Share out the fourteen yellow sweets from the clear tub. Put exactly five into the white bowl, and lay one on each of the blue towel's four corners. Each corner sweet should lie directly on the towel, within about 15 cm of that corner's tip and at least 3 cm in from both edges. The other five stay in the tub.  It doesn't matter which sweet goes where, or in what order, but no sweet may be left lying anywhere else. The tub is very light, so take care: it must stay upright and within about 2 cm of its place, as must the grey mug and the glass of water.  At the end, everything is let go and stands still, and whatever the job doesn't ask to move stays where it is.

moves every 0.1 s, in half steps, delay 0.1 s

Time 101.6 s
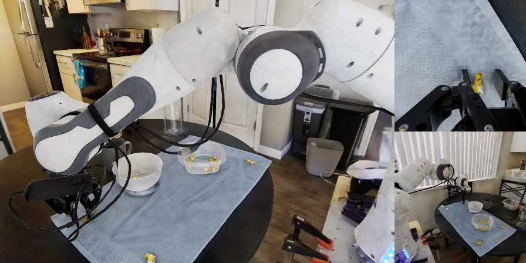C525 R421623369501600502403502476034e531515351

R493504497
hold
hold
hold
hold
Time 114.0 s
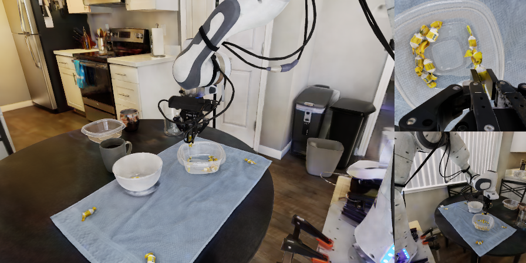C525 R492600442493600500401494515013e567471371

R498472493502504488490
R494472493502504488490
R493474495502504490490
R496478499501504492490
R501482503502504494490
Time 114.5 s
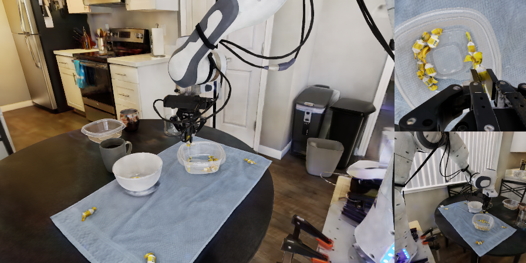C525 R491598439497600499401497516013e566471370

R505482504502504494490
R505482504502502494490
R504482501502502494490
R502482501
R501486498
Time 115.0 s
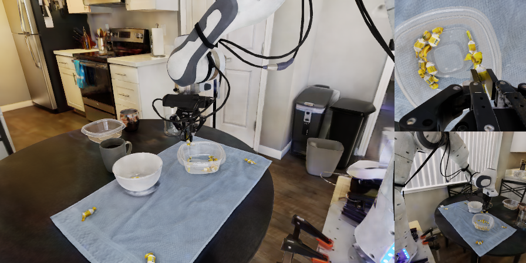C525 R491597440499600499401499517013e566471370

R503492499
R503494497
R505496498
R503496497
R503496497
R501496496
R503498497
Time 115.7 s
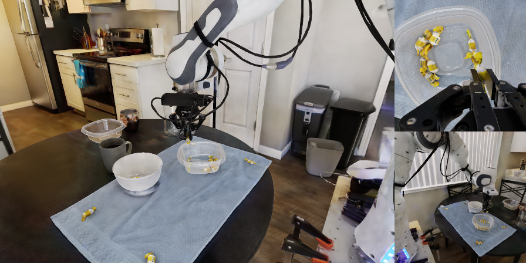C525 R491596440500600500401500517013e566471370

R503500497
R503500497
R503502497
R503502497
hold
hold
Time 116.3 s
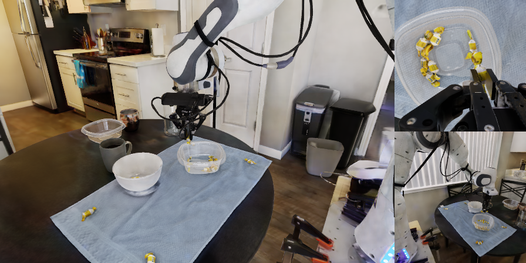C525 R491596440500600500402500517013e566470369

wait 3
R473500487
R449500472
R424500458502498501490
R407502453
R405504457500498500490
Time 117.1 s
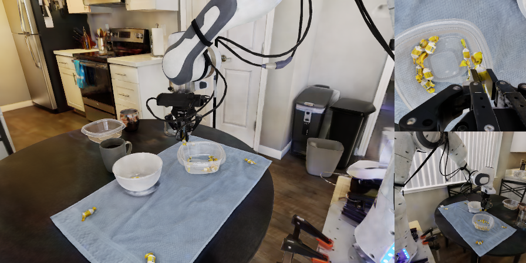C525 R486595435499600500401499516013e565471368

R406510461
R406516466
R403518467500500496490
R424520479
R421520476
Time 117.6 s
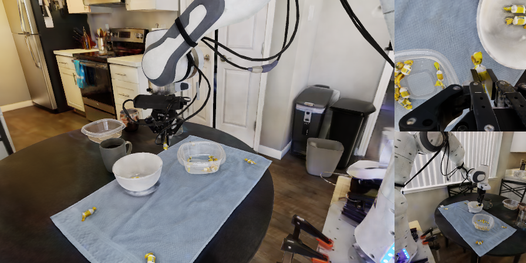C525 R471594425498600500401498514013e560473365

R418522475
R408522467499500497490
R424520475
R426538476
R428556476500500496490
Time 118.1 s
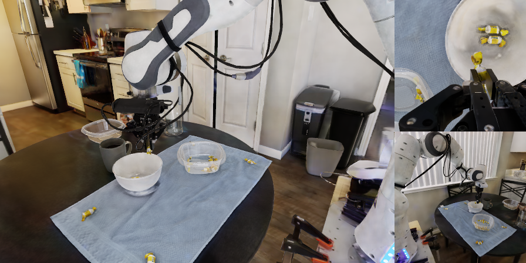C525 R459594418499600500401499513013e554479364

R428566476
R438580483499500497490
R452584490501498498490
R462580498
R468564505
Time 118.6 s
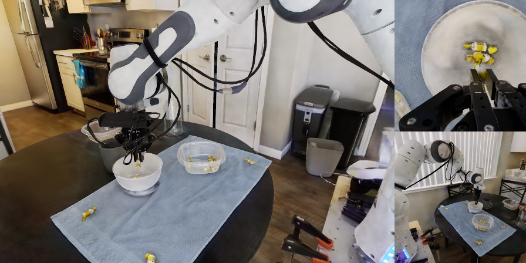C525 R451604413500600500401500511012e548486364

R470556506
R473548504
R475546503
R477544504
R477540504
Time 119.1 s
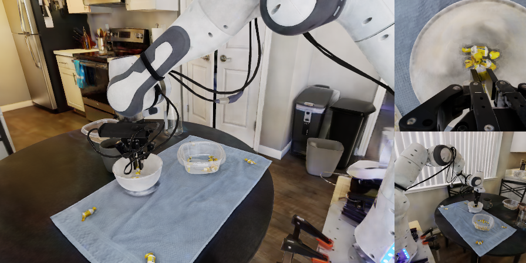C525 R450610413501600500401501511012e545490365

R477540504
R477540504
R478538502
R478534502499502502521
R478530502499502502521
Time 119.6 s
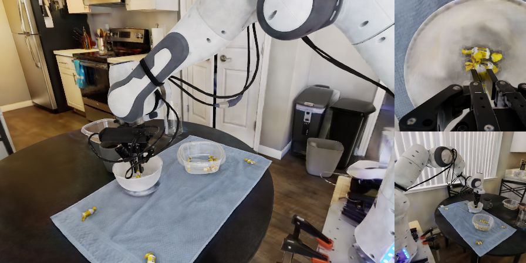C525 R450613413501600500401501510012e544492365

R478526502499502504521
R480524503499502504511
R480524501
R480524501
R482522502
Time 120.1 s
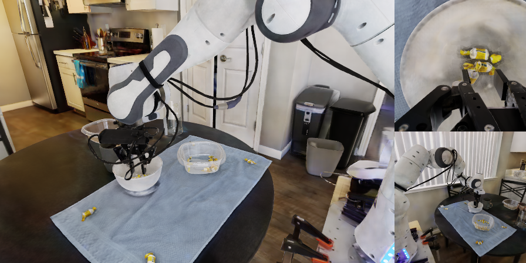C525 R450615413501600500401501510034e543493366

R486516503
R490508503
R496500500
hold
hold
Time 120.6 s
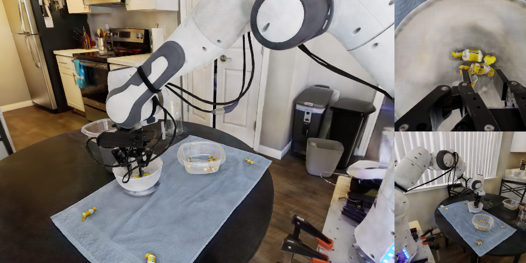C525 R447617414500600500401500511034e542496367

R503498497
R503498497
R503498497
R503498499
R503498499
R503498499
R503498499
R503484499
R503468499
R507438498
R509412499500498496500
R543392506499498491500
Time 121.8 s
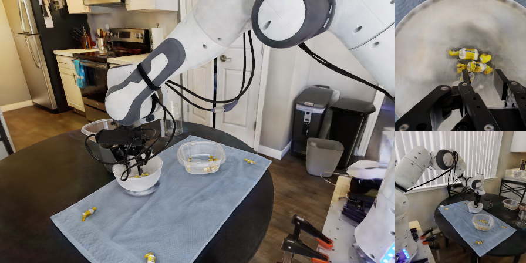C525 R446614414498600500401498511034e543494367

R574384514501496487500
R600410524501496487500
R620442527501494485500
R629470526499494485500
R606486515501494487500
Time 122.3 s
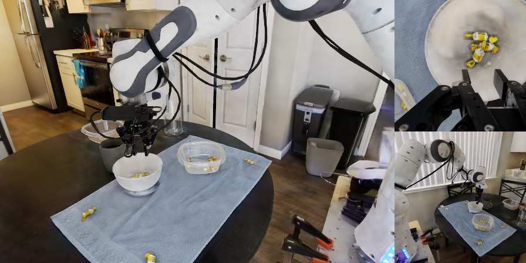C525 R455599418501600499401501511034e550484366

R602490514500494489500
R603490516502494490500
R612488522504494491500
R589486519503494493500
R588486521504494495500
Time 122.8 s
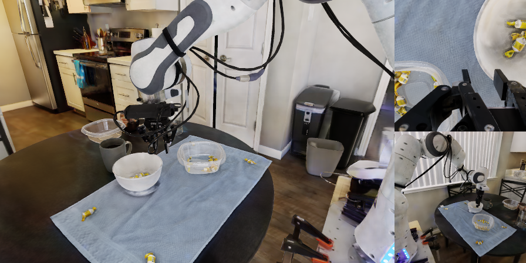C525 R471599421507600498401508510034e556478366

R592488523504494495500
R603490527504494495500
R584490522504494495500
R582492521504494495500
R575492518504494495500
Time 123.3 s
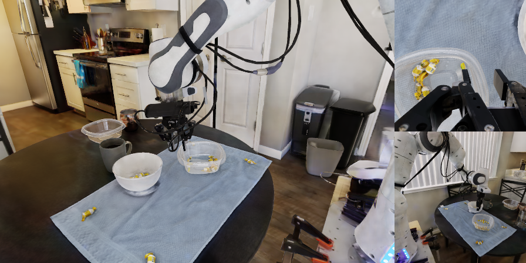C525 R485599425510599497401511509034e561473366

R573496517504494495500
R568496518503494497500
R556494517503496497500
R548492514503496497500
R542492514503494497500
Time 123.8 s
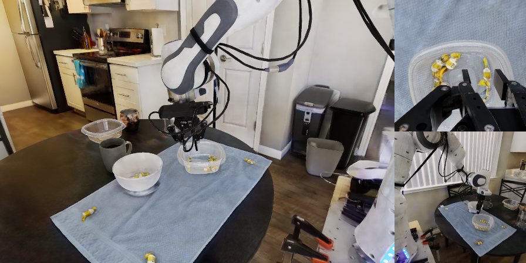C525 R495601428513599497401513508034e564471366

R536492512503494497500
R534494513503494497500
R533494515505494498500
R533494515505496498500
R531492514505496498500
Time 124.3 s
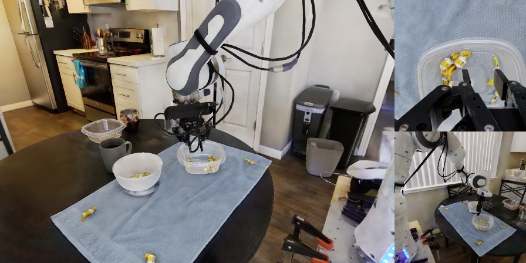C525 R499602428514599497401515507034e565470367

R525490512503496497500
R520488510503496497500
R517486511504496500500
R515486510504496500500
R515486510504496500500
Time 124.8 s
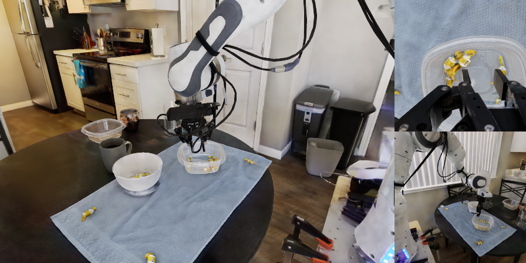C525 R501602429515599497401515507034e566470367

R512488507
R509492504
R504496500
hold
hold
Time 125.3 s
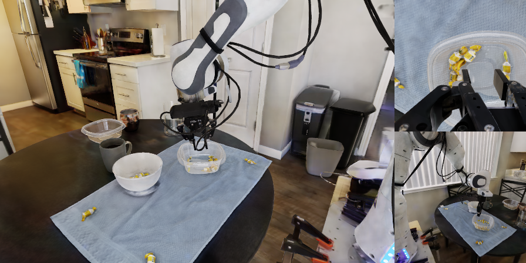C525 R503601430515599499401515506034e567468366

hold
hold
hold
hold
hold
hold
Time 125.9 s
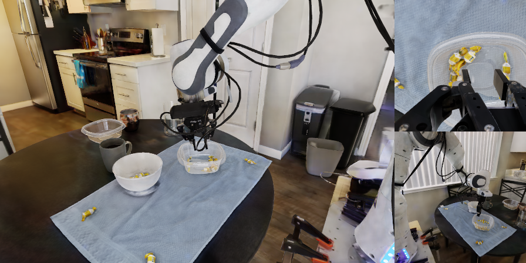C525 R503601430515599499401515505034e567469366

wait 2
R500526504500508500500
R503550508500518500500
R505574508498520499500
R504590506498520499500
R502586505498516499500
R500576506498512499500
R502556501497508501500
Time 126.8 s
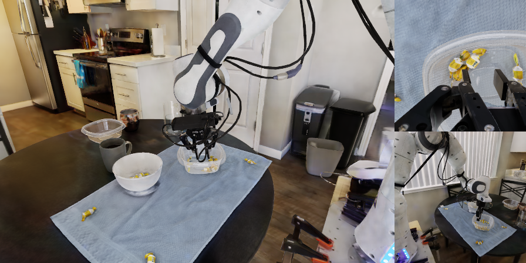C525 R505612431516599499402516512034e563472368

R503540497497508501500
R500524496497506503500
R498514495497506503500
R496510494497506503500
R495508496497506503500
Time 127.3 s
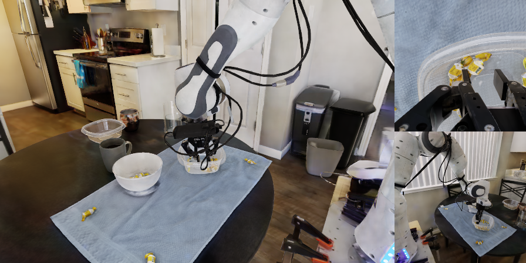C525 R506617431517599499402517513034e560475370

R496508494497506503500
R496508494497506503500
R497508497
R497506497
R497512497
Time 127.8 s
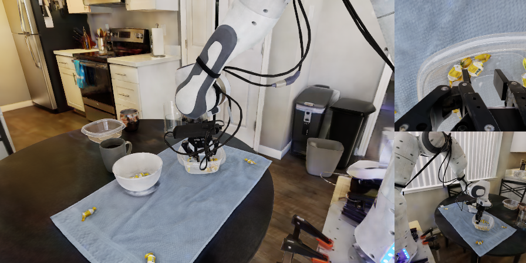C525 R506618431516599498402516515034e560475370

R498518499
R498522499
R500522500
R500520500
R503518499
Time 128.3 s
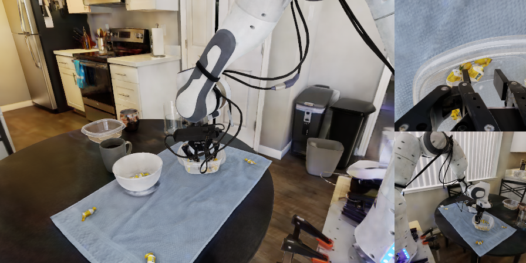C525 R506621430515599497402516516034e559477371

R503514499
R505512498
R500504500
R497500503
R497500501500500500467
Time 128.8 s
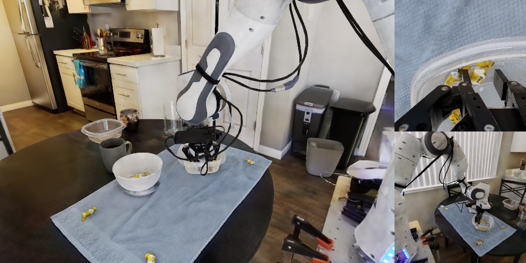C525 R506623430515599497403516516034e559477371

R497500501500500500467
R499500502500500500470
R500500500500498500478
R500500500500498500478
R500498500500498500478
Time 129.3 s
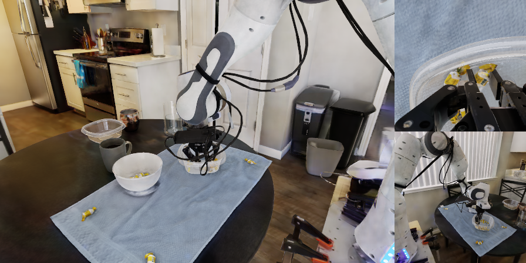C525 R506623430515599497402515516022e559477371

R497486501
R497474503
R492452505
R489430506
R486400508501498503490
R489376506500498506490
R481370499500498511490
R475374493501498513490
